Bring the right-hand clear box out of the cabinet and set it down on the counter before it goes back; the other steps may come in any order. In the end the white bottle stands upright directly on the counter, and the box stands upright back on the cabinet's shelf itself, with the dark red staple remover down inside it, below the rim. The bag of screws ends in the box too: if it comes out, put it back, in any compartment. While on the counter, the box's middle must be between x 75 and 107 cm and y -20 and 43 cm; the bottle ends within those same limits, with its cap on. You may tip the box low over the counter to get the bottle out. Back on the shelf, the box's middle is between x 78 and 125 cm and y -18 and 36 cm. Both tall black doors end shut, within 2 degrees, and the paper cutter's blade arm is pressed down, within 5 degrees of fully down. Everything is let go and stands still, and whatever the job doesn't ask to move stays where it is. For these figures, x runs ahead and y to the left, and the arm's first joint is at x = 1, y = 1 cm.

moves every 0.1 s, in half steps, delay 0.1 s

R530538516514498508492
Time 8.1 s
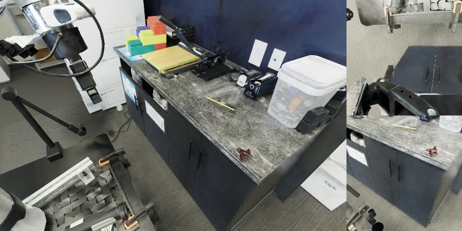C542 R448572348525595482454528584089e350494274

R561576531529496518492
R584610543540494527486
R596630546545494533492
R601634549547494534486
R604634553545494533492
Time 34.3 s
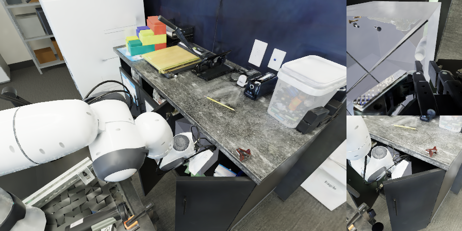C542 R525717402522589540431543442007e462577325

R492488490494504506494
R498482499
R501482506
R503486507
R501494503
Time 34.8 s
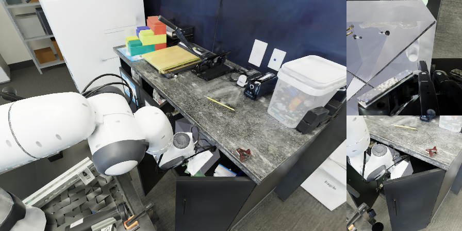C542 R524715401521591537429540442004e462574326

R500502500
R501506498
R502506501
R489494491498500503496
R475484480495500508496
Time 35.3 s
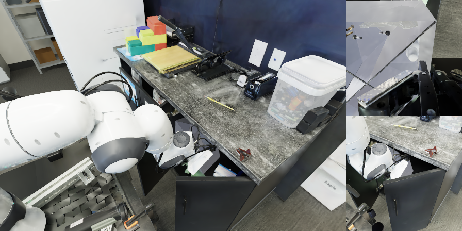C542 R524715400520591536429539442004e462571327

R454472464487500518496
R441460451480500525496
R427446443474498531496
R416434438472498534496
R404422442475498529496
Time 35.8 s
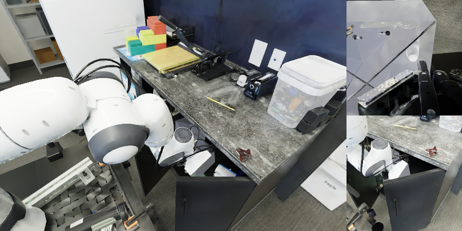C542 R514711393506596526424521439004e462561327

R394414448478498524496
R384408456484498518496
R377402463486498515496
R385388468490498513496
R397376473491498511496
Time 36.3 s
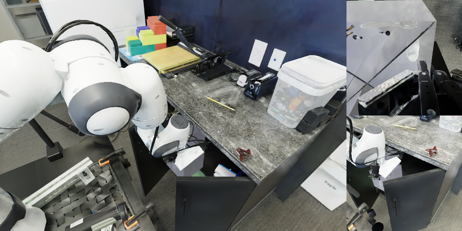C542 R496697385494599516422506437004e458539326

R425350481493498507496
R446330488495498504496
R468310494
R480300497
R488296497
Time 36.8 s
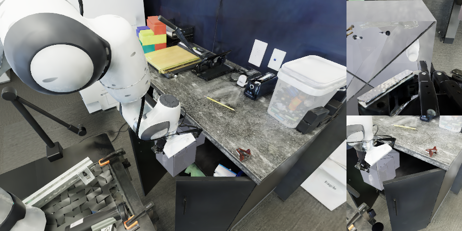C542 R487670384492599512422501438004e447516322

R492296495
R494300494
R496302495
R497302498503494499496
R498302499504492498496
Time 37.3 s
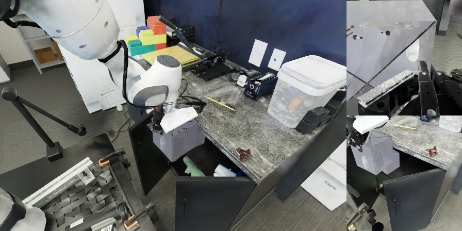C542 R486635383490599512420499439004e429496312

R502302501504492498496
R503304502502492497496
R507356504502492497496
R511408512505492496496
R514454516504492498496
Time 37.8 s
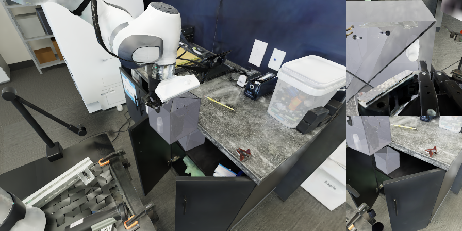C542 R484606381491599511420500440004e411486307

R515482517504492500496
R517490515504492500496
R520490517506492499496
R519490519504494500496
R516490520504496500496
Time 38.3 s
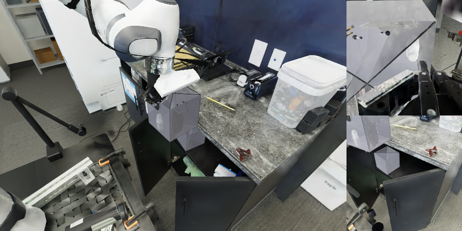C542 R485605381492599511422501438004e408485306

R513492517
R507496511
R501498506
R498500499
hold
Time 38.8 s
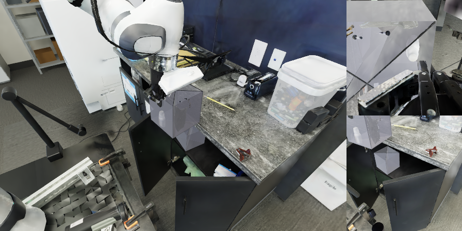C542 R487604383491599513423501437004e410486307

R498500496
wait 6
R531502519499530497496
R561506538498560496496
R592508560499584494496
R614516574498594492496
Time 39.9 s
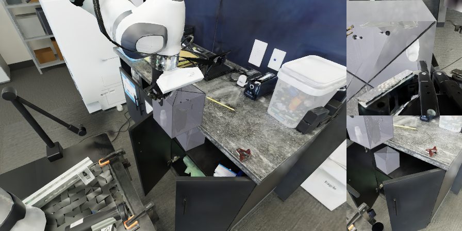C542 R491603386494599514410500456004e413487307

R622522584503598492496
R624528589504600493496
R624530592506600494496
R624530592507600493496
R628532594504596493496
